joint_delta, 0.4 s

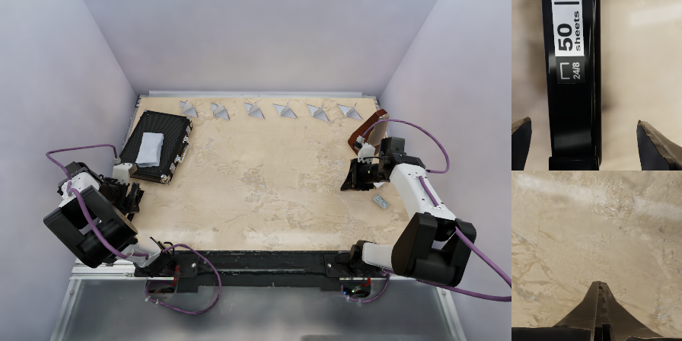R joints -13 76 50 -47 -28 -10, 245 -285 93, 34 39 -85, 10 -92 -38, 0. L joints 46 86 49 -45 17 55, 191 470 40, 30 -10 -95, -20 -98 4, 67. Camera -106 21 856, 48 0 -88, 0 -100 0

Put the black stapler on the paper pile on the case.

L489533471570477487499
